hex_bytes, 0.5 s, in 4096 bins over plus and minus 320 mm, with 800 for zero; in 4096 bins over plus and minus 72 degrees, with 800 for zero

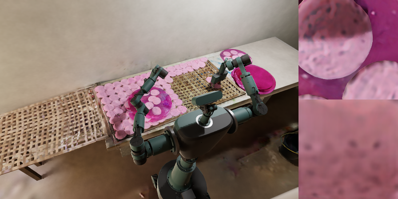R 625 1153 1166, 0 100 -1, 86 0 51, 65. L -10 1065 1053, -23 94 24, 59 -6 80, 82. Camera 1182, 0 76 65, 100 0 0

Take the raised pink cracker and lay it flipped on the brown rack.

80080080080080080043B86F7BE7E184388980C0A1
